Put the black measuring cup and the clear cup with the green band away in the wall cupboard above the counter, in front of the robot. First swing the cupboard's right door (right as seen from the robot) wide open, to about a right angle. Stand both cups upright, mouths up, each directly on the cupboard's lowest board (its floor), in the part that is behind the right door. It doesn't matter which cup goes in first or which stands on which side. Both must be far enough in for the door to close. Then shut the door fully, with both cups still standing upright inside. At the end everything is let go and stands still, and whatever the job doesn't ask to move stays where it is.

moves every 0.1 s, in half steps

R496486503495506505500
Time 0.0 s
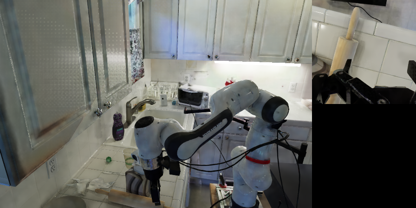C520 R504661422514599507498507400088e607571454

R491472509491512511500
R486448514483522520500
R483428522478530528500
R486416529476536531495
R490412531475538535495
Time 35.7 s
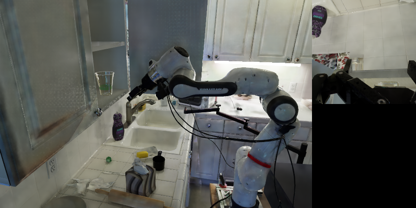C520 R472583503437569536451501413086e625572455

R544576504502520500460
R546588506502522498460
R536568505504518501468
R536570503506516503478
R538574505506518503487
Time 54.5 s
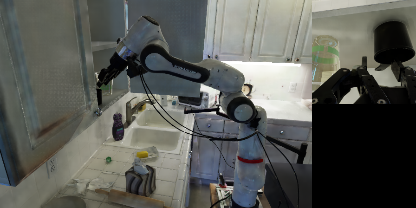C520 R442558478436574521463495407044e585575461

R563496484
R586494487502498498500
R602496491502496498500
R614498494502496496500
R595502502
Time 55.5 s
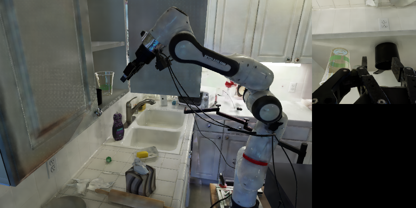C520 R469552475436575516471497404044e609571456

R596502520500496498500
R604500523500494498500
R586502523
R590502523498496498500
R594502522498496498500
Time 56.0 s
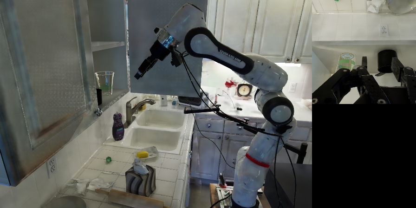C520 R483549477437576514475498403044e620571453

R602500523498496498500
R582502520
R587502517498496500500
R591504516
R599504517498496500500
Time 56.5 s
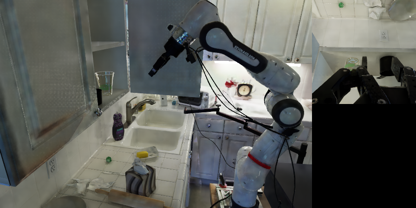C520 R498547479437577513478499402044e629573452

R581506514
R585506515498496502460e571520509
R589508513498496502460e573524511
R597510516498496502460
R580510518498498502469
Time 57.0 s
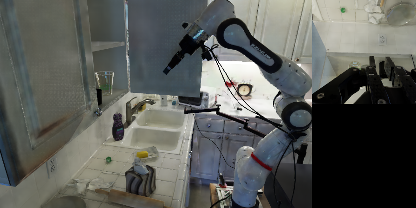C520 R513544479437577511481499402018e639576451

R584512521498498502478
R586514521498498502487
R594514524500496502500
R576514522
R580516524498496504500
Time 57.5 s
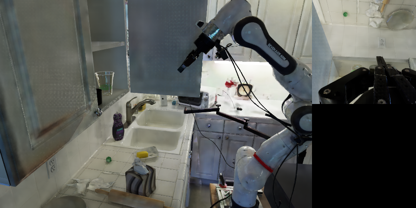C520 R528543480436576511483500401000e648581450

R583518529497496506500
R593520532497494506500
R575518530497494506500
R576520534497492508500
R578524538499490508500
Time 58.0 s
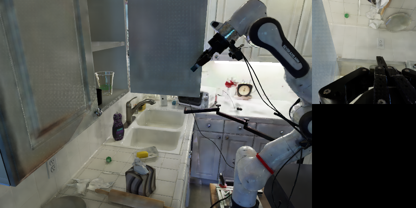C520 R542543483433574509487500401000e657586450

R585528545499488510500
R568526539497490508500
R569530545497486510500
R568532553497484510500
R573534564497480512500
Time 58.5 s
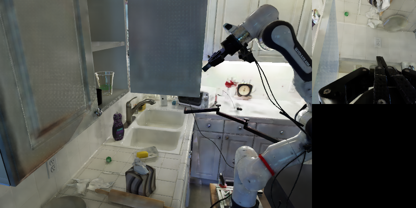C520 R554544488429570505494501400000e665592451

R556532553497484510500
R553534559495482511500
R551538563496478514500
R555540576496474516500
R542538564495480511500
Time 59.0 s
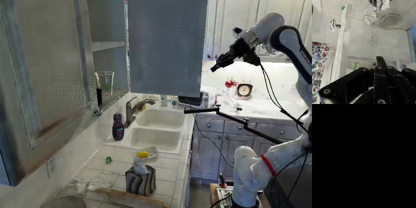C520 R566546497424565497505502400000e672599457

R538538569492478513500
R531540574494474513500
R531542587494472515500
R521540571495476511500
R506538577493476511500
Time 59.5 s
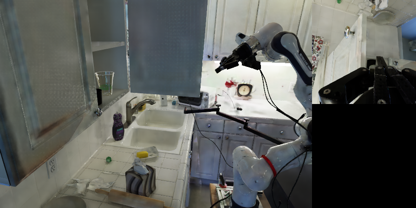C520 R575550510419556484520502402000e677606467

R493536586493476511500
R485536601492474513500
R482530582493480509500
R456524573493484507500
R433520564494490503500
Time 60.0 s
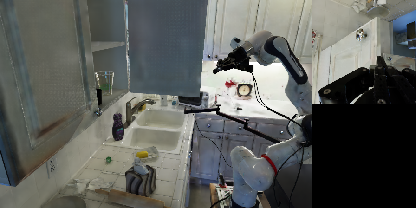C520 R575553521418550472533501406000e677609478

R417520566496492501500
R424518561e472490563
R421516552
R424512543
R429512537
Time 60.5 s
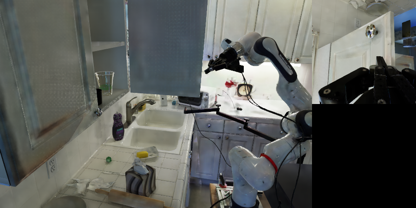C520 R565554525419548468537501407000e674608485

R433514536
R439516535
R443518535
R447518534
R449518534
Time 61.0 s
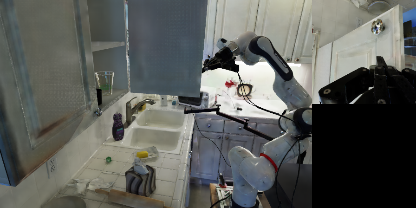C520 R559553526419549468537501407000e672605487

R450518532
R450520532
R456520531
R460520529
R466520530
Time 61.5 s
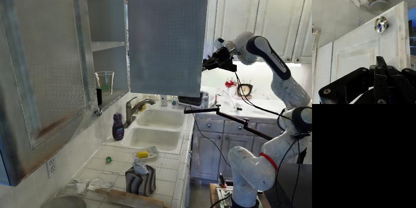C520 R557553526419549468537501407000e671604487

R468520528
R470520528
R470520528
R473518523
R478514513
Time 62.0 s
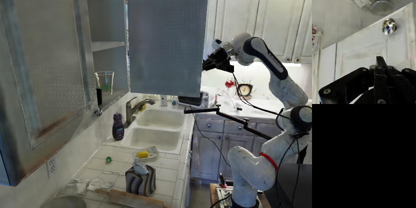C520 R554555530419549469536500407000e670604489

R489508505
hold
R504500499
R506498499
R506498499
R506498497
R506498497
R506498497
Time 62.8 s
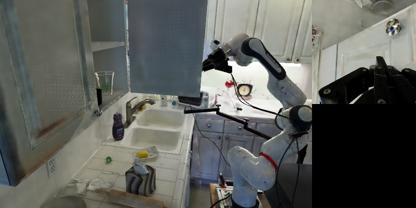C520 R552556531419549469536500407000e669604490

R504500497
R502500496
hold
R501502496
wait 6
R495500473
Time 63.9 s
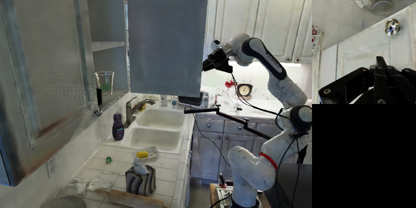C520 R553556530419549469535500406000e670604489

R490500448
R483500427
R480500421
R477500414499506504500
R475500410498508504500
